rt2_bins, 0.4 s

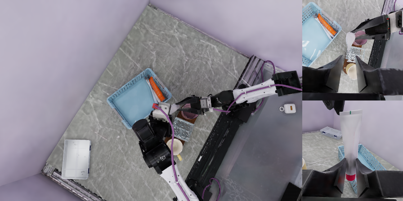R 293 -57 237, 73 65 18, 61 -75 25, 22. L 313 29 326, 5 -79 -61, -92 -27 28, 32. Camera 337 130 1233, 8 -15 -99, -86 -50 1

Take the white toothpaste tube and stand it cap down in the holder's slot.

0 128 128 129 128 128 128 255 132 114 119 126 131 130 163
